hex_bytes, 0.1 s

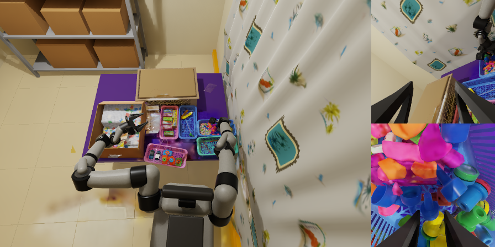R 297 1312 655, 9 99 10, 46 -13 88, 30. L -209 968 552, 88 -8 48, 38 73 -57, 52. Camera 1329, 2 88 48, 100 -2 0

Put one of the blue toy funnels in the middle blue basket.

8268067F6800800800A8B8008008008008008006AE
